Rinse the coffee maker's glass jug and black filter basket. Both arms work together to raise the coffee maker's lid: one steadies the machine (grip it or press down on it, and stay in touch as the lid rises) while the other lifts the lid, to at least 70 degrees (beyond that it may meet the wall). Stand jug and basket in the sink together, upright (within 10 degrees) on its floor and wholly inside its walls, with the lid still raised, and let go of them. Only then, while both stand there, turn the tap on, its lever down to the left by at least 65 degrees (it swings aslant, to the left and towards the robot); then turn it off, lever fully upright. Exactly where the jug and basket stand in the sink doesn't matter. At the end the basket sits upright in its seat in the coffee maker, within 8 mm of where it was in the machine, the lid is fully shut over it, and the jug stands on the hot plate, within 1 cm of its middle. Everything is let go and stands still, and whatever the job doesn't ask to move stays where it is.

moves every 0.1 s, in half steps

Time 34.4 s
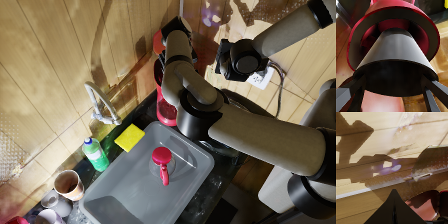C556 R544636406508525597490596476000e600561356 L503665408483593532412500452070e513594313

L491430448501498502514
L494468433501500502514
L495488424501498502514
L493486457503498500514
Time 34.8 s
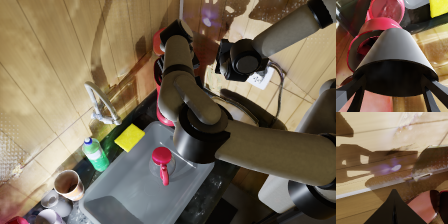C556 R544636406508525597490596476000e600561356 L503659395482593531412499452070e511588300

L492484462504498502514e494492451
L497492448504500502514
L493502431501498502514
L485498456503496500514
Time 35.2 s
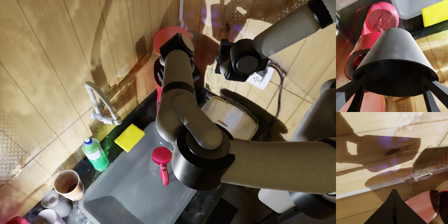C556 R544636406508525597490596476000e600561356 L502660383483594531412500452070e510587288

L485506466504498502514
L491516464504502502514
L490532446503500500514
L487520465503498500514e492516462
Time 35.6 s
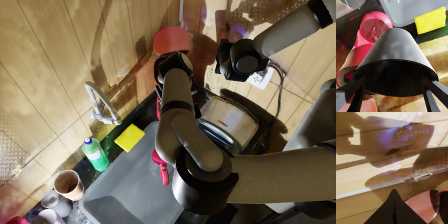C556 R544636406508525597490596476000e600561356 L500666374482593532412500452070e510588280

L487520472503498500514e491520466
L485528469503500503514
L483542454501500502514
L488528469502498499514
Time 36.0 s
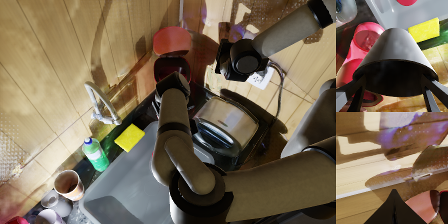C556 R544636406508525597490596476000e600561356 L498673367482593532412499452070e509592274

L485524476503498500514
L480530472504500502514
L478542461503500500514
L486530470502498499514e495522475
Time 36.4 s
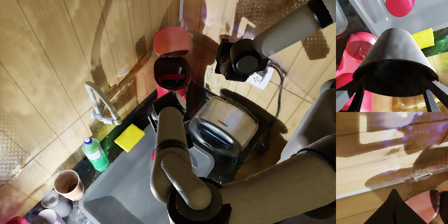C556 R544636406508525597490596476000e600561356 L495683358482593531412500452070e508595269

L484524477503498500514e494522477
L476532473501500502514
L471546462500500500514
L480530475502498499514
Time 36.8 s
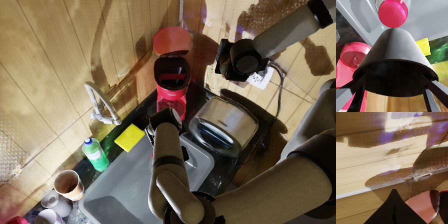C556 R544636406508525597490596476000e600561356 L493690353483593532412500453070e508599265

L475528476503498500514
L469534474503500503514
L461546465503498503514
L477532475500498500514e497522484
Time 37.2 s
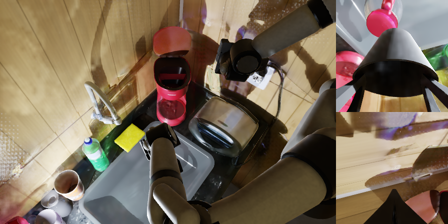C556 R544636406508525597490596476000e600561356 L488698347482593532412499453070e507603263

L477530478500498500514e496524485
L470536476501500502514
L467548465503498500514
L472530479501498502514
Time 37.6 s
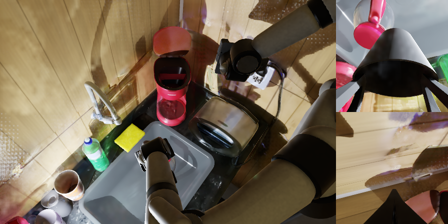C556 R544636406508525597490596476000e600561356 L483709340482593532412500452070e506608261

L475530482501498502514
L468538483503500500514
L459552474501498502514
L475532485501500502514
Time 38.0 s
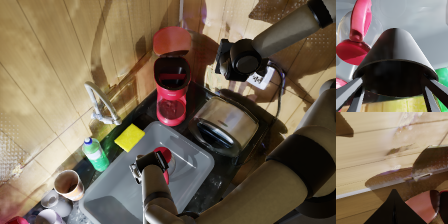C556 R544636406508525597490596476000e600561356 L478719333482594530413499451070e505613261

L479530496503502500514
L466540497504500502514
L456554487501498502514e489548506
L477532491502500499514e494534499
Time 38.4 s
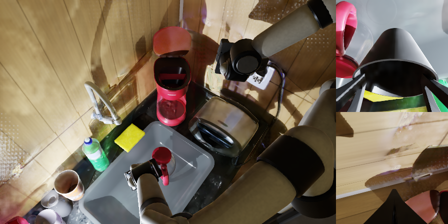C556 R544636406508525597490596476000e600561356 L473727331482593532413499451070e504620262

L479534494502500499514
L467546491501500502514
L460556486501500502514
L476532499503500500514
